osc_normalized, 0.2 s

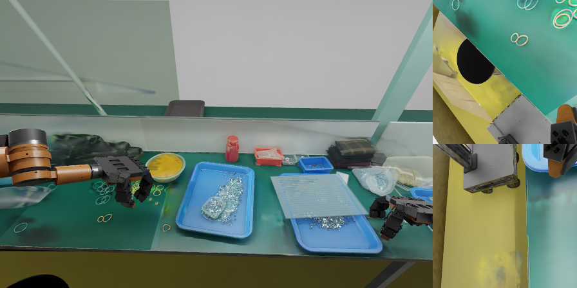R 522 -636 839, -32 28 -90, -61 66 43, 105, tips -96 -61 159, -146 -172 142, -123 -192 135, -38 -90 42, -19 -109 34. L 580 299 935, -40 4 -92, 91 -8 -40, 48, tips -96 74 149, -102 123 152, -77 141 150, -38 91 41, -19 109 34. Base. Camera 93 2 1553, 81 0 -59, 0 -100 0

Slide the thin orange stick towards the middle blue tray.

[-0.052, -0.023, 0.003, -0.005, 0.000, 0.002, -0.39, 0.000, 0.000, 0.000, 0.000, 0.000, 0.000, 0.000, 0.000, 0.000, 0.000, 0.000, 0.000, 0.000, 0.000, 0.000, 0.000, 0.000, 0.000, 0.000, 0.000, 0.000, 0.37, 0.000, 0.000, 0.000, 0.000, 0.000, 0.000, 0.000, 0.000, 0.000, 0.000, 0.000, 0.000, 0.000, 0.000, 0.000, 0.000, 0.000, 0.000]
